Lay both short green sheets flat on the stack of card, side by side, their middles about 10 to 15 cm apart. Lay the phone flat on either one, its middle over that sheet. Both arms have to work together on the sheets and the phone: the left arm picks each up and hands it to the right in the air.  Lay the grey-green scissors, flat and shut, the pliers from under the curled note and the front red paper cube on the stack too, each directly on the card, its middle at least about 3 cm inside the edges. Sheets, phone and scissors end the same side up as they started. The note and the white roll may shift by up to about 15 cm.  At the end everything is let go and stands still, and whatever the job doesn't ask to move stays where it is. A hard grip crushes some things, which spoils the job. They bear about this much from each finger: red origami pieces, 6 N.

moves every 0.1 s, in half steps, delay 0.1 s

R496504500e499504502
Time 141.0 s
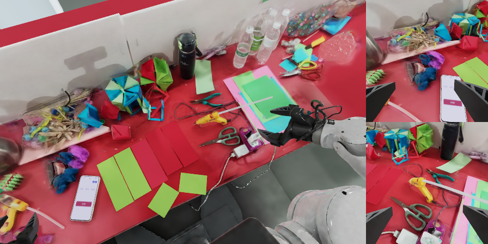C564 R573671333437559551562499578089e630602229 L385671258494559581600500508090e457659176

R488514498499496502500e501514507
R471526494498490504500e499530515
R456540493496486503500e499544524
R441550492496482503500e497554532
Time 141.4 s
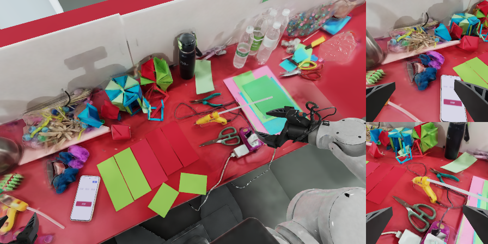C564 R569675332434558548559500581089e629606231 L385671258494559581600500508090e457659176

R427558489496476503500e494562542
R417562486497470501500e489566551
R409564484497466496500e487566561
R409566484499464493500e483560568
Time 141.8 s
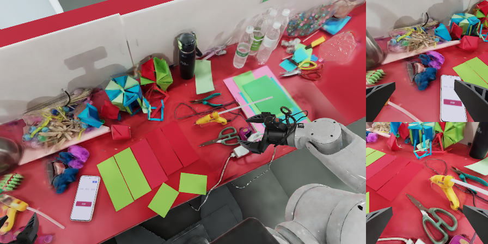C564 R554687329427559534543502590089e628618240 L385671258494559581600500508090e457659176

R412564484500460491500e479554575
R422564482503458486500e476548577
R434562488506458480500e475536579
R450560492506460476500e474526581
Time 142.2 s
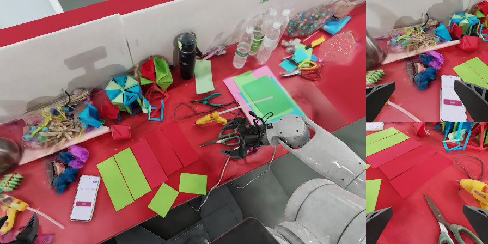C564 R538700326426566513515497599089e624629254 L385671258494559581600500508090e457659176

R468554501507462474500e476516577
R486548509509464473500e477508571
R502544517511468470500e479500566
R514538521510472472500e482494556
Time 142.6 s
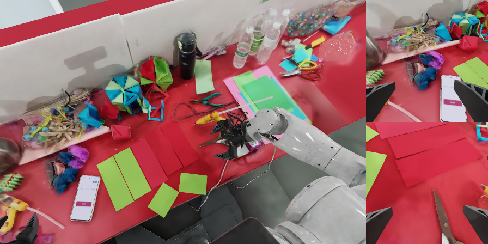C564 R533711326439579499487491599089e619632269 L385671258494559581600500508090e457659176

R521528524511478474500e485490546
R526522525509484478500e490490537
R521514520506488483500e492492528
R513508514503494490500e496494516
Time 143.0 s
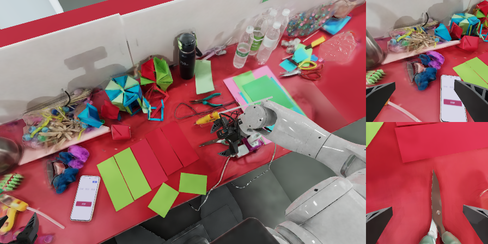C564 R537717331453588497471488595089e616631278 L385671258494559581600500508090e457659176

R506504505e499498506
R504502502
hold
hold
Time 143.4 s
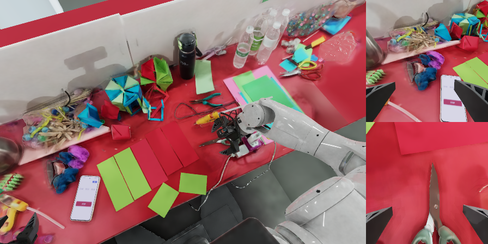C564 R538718332456590497469488594089e615631280 L385671258494559581600500508090e457659176

hold
R501502503501500498460
R500506504501500498460
R498506504500500500462
R497508505500500500481
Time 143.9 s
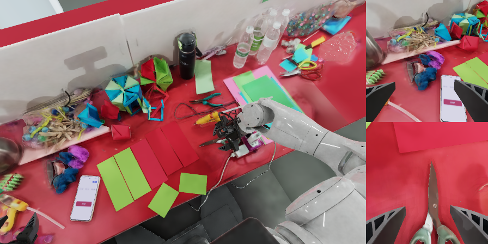C564 R538718333457590497469488594051e615631280 L385671258494559581600500508090e457659176

R498504504500500500493
R498504504
R498506504
R497508505
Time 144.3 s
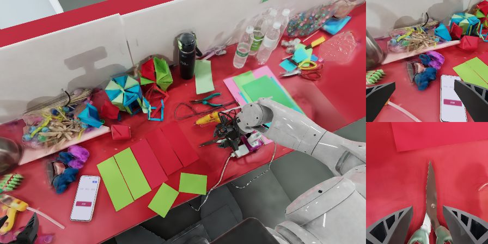C564 R538719334457590497469488594038e614632280 L385671258494559581600500508090e457659176

R498508504
R499508506
R499508506
R498508504
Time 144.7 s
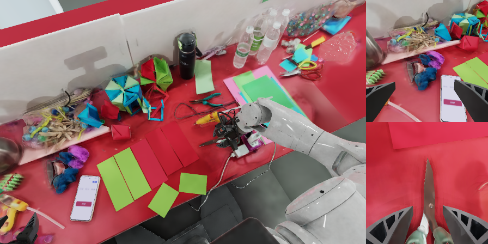C564 R538721335457590497469488594038e613633280 L385671258494559581600500508090e457659176

R500508500
R500508500
R499510502
R497508501
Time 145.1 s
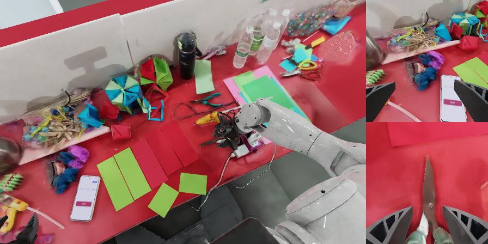C564 R538722335457590497469488594038e612634281 L385671258494559581600500508090e457659176

R498508499
R499508502
R500500500
R500500500
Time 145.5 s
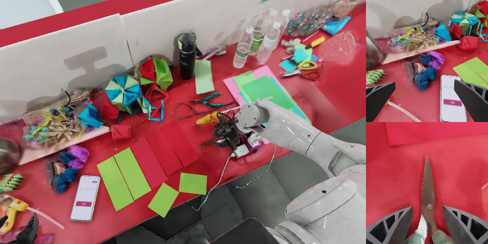C564 R537723335456590497469488594038e611635281 L385671258494559581600500508090e457659176

hold
hold
hold
R500502500500500500485
R500502500500500500485
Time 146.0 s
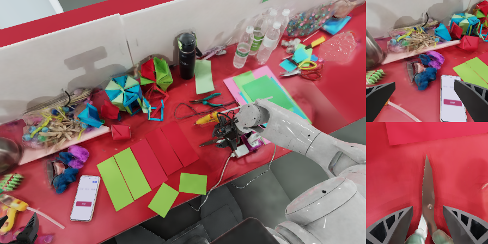C564 R537723335457590497469488594035e611635281 L385671258494559581600500508090e457659176

R500502500500500500468
R500500500500500500475
R500500500500500500477
R500500500500500500478
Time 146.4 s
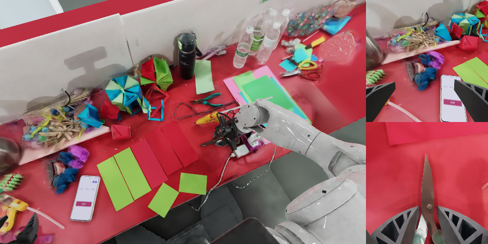C564 R537723335457590497469488594023e612634281 L385671258494559581600500508090e457659176

R500502500500500500478
R500482500
R500462500
R499428502502502501490
R500408504502506501490
R500394504502512501490
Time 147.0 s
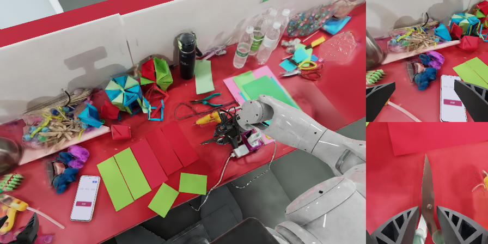C564 R537714335456590497471489595023e615630281 L385671258494559581600500508090e457659176

R502392505502516501490
R501394503503516499490
R500396504503518499490
R498394504503518499490
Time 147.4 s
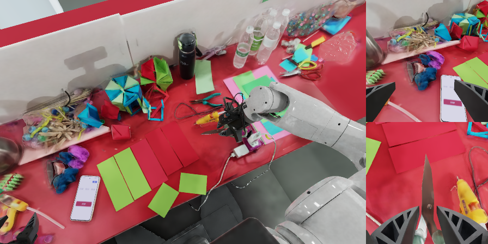C564 R537693335456590503483489598023e621619281 L385671258494559581600500508090e457659176

R498390504503518499490
R497392501502518501490
R496396503504518502490
R496416503504514502490
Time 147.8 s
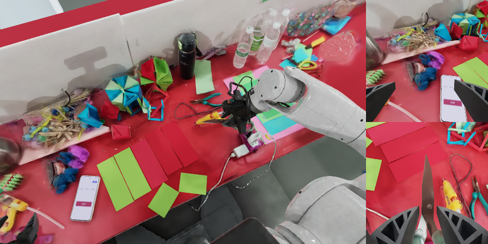C564 R538672335458590509497489599023e624614279 L385671258494559581600500508090e457659176

R496436503502510501490
R497468501502506501490
R496486503
R499496502
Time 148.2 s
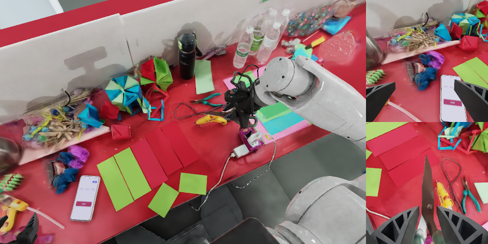C564 R537662336458590513504488599023e624613279 L385671258494559581600500508090e457659176

hold
hold
R500498504499502502490e500500500
R501500521500506504490e498504499
R505500543503514508490e496510500
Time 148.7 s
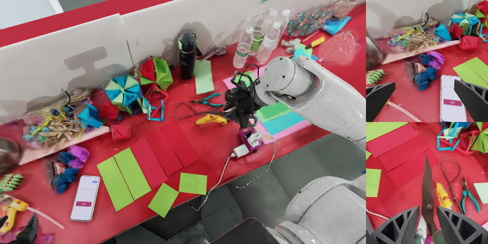C564 R537662337458590513505488599023e624614279 L385671258494559581600500508090e457659176

R508502563504522513490e494518499
R512504581504530518490e491522500
R522508597503536520490e489526503
R532512609503540520490e485530508
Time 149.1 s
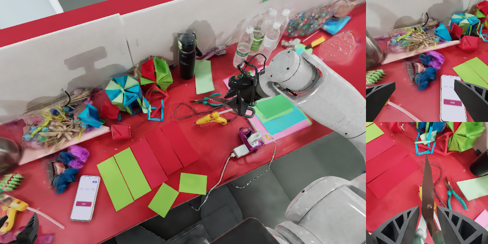C564 R539663351452584524524486596023e622618279 L385671258494559581600500508090e457659176

R540518618502546522490e479534510
R548528621502550522490e476538512
R558538622501554521490e472538515
R565550617499556520490e468538517
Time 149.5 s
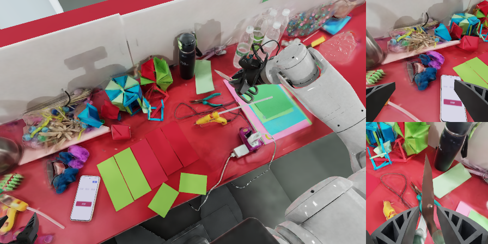C564 R549667375452576543557490582023e618624281 L385671258494559581600500508090e457659176

R575562608495558518490e464536522
R576576596493558514490e459536526
R576586584490558511490e456532529
R572592566487556507490e452528532
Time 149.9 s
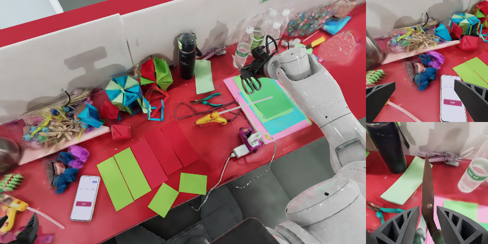C564 R564680397466573559586499551023e611631285 L385671258494559581600500508090e457659176

R568596551487554504490e450522535
R561596534484550501490e449518537
R556592518481548497490e447512538
R548582507480544494490e447508538
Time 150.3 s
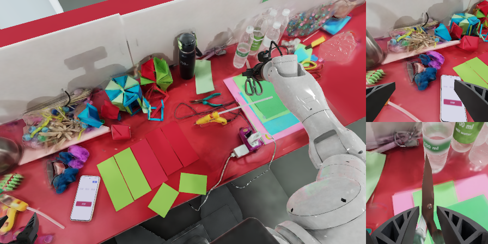C564 R579699407489579560599504514023e601636292 L385671258494559581600500508090e457659176

R540574496481540493490e449502537
R535562489481536493490e453498534
R532550483482530491490e457496532
R527538482483526489490e460494529
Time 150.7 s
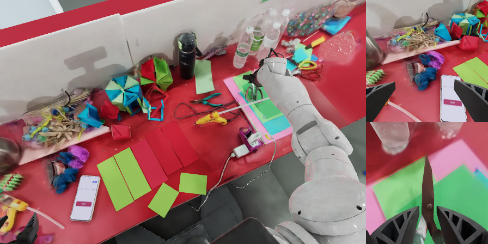C564 R588714405509587549599498485023e591636299 L385671258494559581600500508090e457659176

R521528482485522490490e465492525
R515518485488518492490e473492518
R511510488494514495490e483494511
R505504494497508496490e490498506
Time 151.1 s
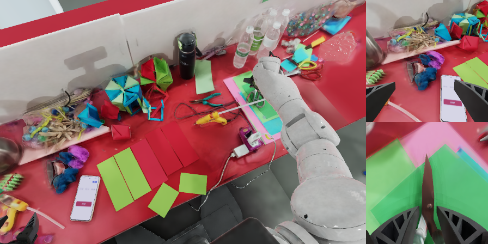C564 R593719401522590538595489471023e585635303 L385671258494559581600500508090e457659176

Re496498503
hold
hold
hold
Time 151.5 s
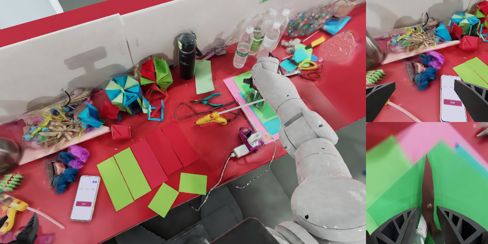C564 R593720401524590537594488469023e584635304 L385671258494559581600500508090e457659176

hold
R502502501
R502506501
R500508500
R497510501
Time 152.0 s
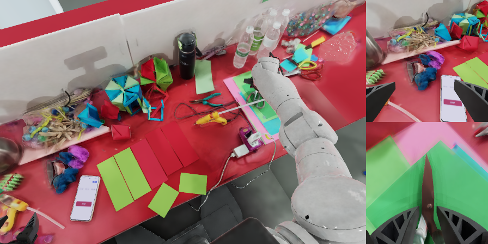C564 R594720401524590537594488469023e583635304 L385671258494559581600500508090e457659176

R497510501
R498510499
R498508499
R497508501
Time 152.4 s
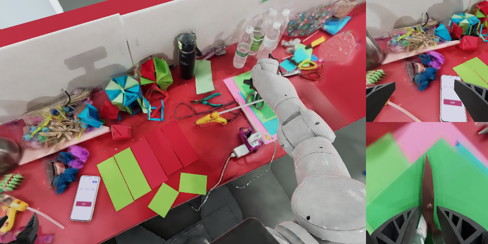C564 R594722401524590537594488469023e582634305 L385671258494559581600500508090e457659176

R497508501
R500500500
R500500500
hold
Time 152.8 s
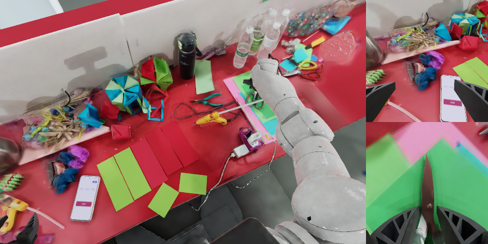C564 R594722402524590537594488469023e581634305 L385671258494559581600500508090e457659176

hold
hold
hold
R498502499500500500514
R498500499500500500514
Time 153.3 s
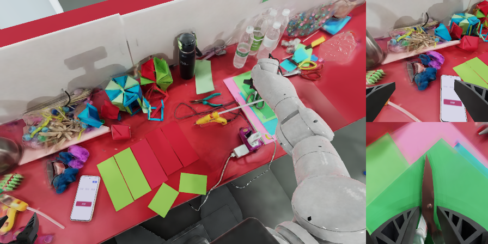C564 R594722401524590537594488469023e581634306 L385671258494559581600500508090e457659176

R498500499500500500511
hold
hold
hold
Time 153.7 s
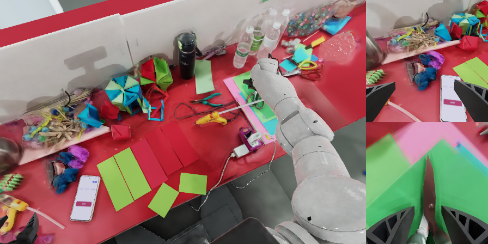C564 R593722402524590537594488469035e582634305 L385671258494559581600500508090e457659176

hold
R500484500
R500466500
R479440501503508504500
R460426495503516506500
R433428495505520512500
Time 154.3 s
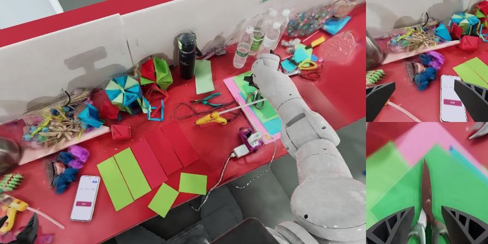C564 R592714400525590535593488464035e584636303 L385671258494559581600500508090e457659176

R420438490506526514500
R408444486505530516500
R406442485503530515500e471510503
R426454491504522513500e481500506
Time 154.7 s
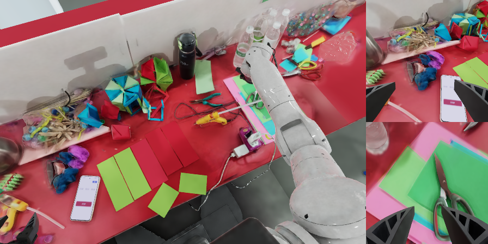C564 R577702397524591532584497445035e582640301 L385671258494559581600500508090e457659176

R450464497503512508500
R477484497500506504500
R489490503
R498496504
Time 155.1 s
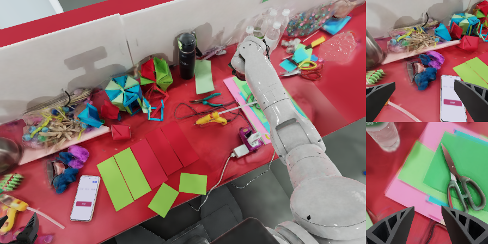C564 R568697395522592531579502438035e579640302 L385671258494559581600500508090e457659176

R498496504
hold
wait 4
R494504499502502501500e498502499
R479512498502508505500e493504501
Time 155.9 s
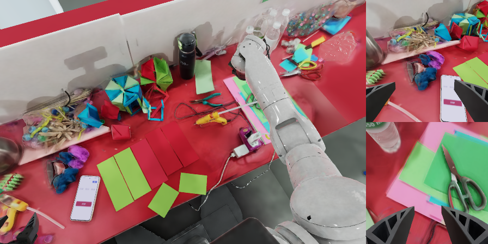C564 R568696396522592531578502438035e578640302 L385671258494559581600500508090e457659176

R458524494502512510500e483504502
R438532493501518516500e473506504
R423538492500526518500e464504504
R412540488501530521500e459504506
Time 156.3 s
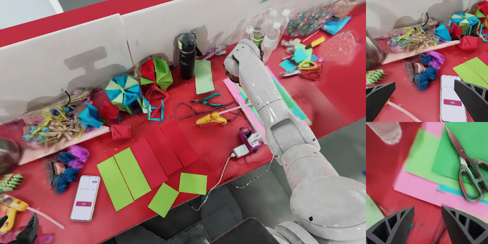C564 R559701395518594530569510428035e575641302 L385671258494559581600500508090e457659176

R405542484501532521500e455506504
R405542483500536518500e453504503
R405538480500538518500e449502503
R410534478501536516500e452502502
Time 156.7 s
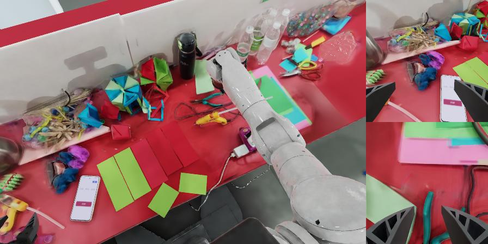C564 R540709392512595527546519413035e565641303 L385671258494559581600500508090e457659176

R417530477501534512500e454500501
R426524478500532509500e454496501
R438520477499528506500e459496501
R452516480498522504500e466496500
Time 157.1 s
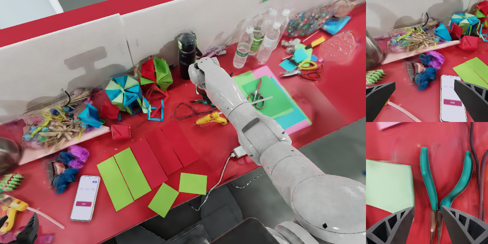C564 R524715388511596525520522405035e557641303 L385671258494559581600500508090e457659176

R464510486499516502500e475496501
R478506491502510501500e487498500
R491502495e496500498
hold
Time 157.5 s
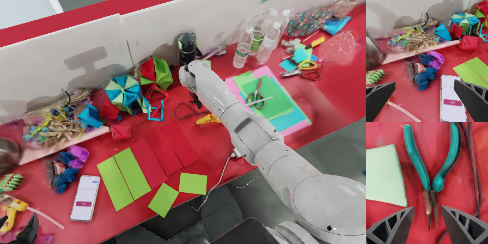C564 R518716385512596524509523403035e552641303 L385671258494559581600500508090e457659176

hold
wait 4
R502504501
R502508501
R503510499497502501500
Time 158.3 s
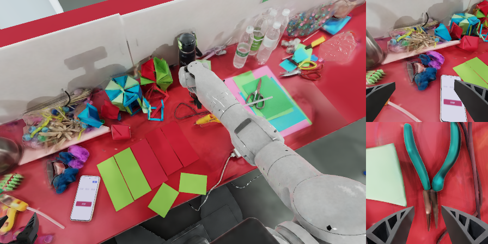C564 R518717385512596524509523403035e552641303 L385671258494559581600500508090e457659176

R500508500
R499504502
R499504502
R499506502
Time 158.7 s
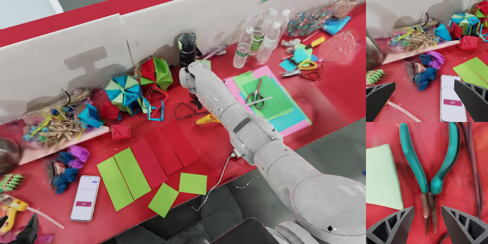C564 R519719385512597523509522403035e551640303 L385671258494559581600500508090e457659176

R499508502500502500500
R499506502
R500506500
R501506503
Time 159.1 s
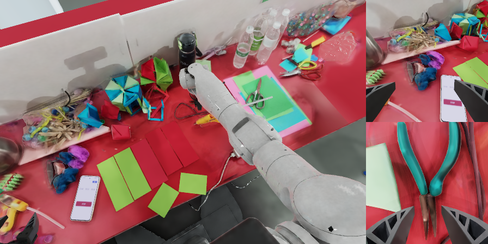C564 R519720385513597523508522403035e550640303 L385671258494559581600500508090e457659176

R499508502
R497508501
R497506501
R497508501
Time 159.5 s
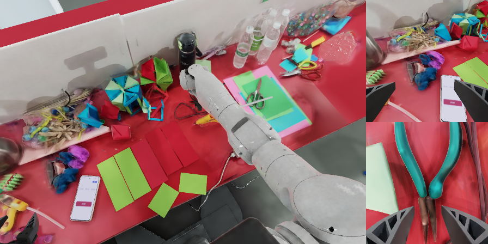C564 R519722385513597523508522403035e550640303 L385671258494559581600500508090e457659176

R497504501
R498504499
R498508499
R498510499
